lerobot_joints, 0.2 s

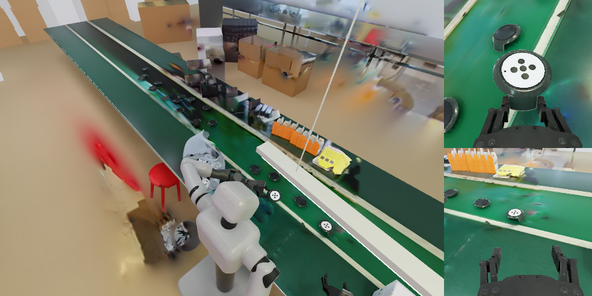R joints -39 18 72 -119 33 26 71, 267 -440 238, 90 35 -24, 37 -93 3, 72. L joints -51 67 79 -110 -42 9 -9, 467 120 89, 59 -63 -51, -81 -47 -35, 38. Camera -299 -321 1348, 45 55 -70, 77 -64 0
{"right_j1.pos": -39.3, "right_j2.pos": 18.5, "right_j3.pos": 71.9, "right_j4.pos": -119.1, "right_j5.pos": 32.5, "right_j6.pos": 26.3, "right_j7.pos": 71.0, "right_grip.pos": 100, "left_j1.pos": -51.1, "left_j2.pos": 67.3, "left_j3.pos": 78.6, "left_j4.pos": -109.7, "left_j5.pos": -41.7, "left_j6.pos": 9.2, "left_j7.pos": -8.6, "left_grip.pos": 53}

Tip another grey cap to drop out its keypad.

{"right_j1.pos": -39.3, "right_j2.pos": 18.5, "right_j3.pos": 71.9, "right_j4.pos": -119.1, "right_j5.pos": 32.5, "right_j6.pos": 26.3, "right_j7.pos": 71.0, "right_grip.pos": 100, "left_j1.pos": -53.6, "left_j2.pos": 67.4, "left_j3.pos": 81.5, "left_j4.pos": -109.6, "left_j5.pos": -20.2, "left_j6.pos": 5.1, "left_j7.pos": -10.6, "left_grip.pos": 0}
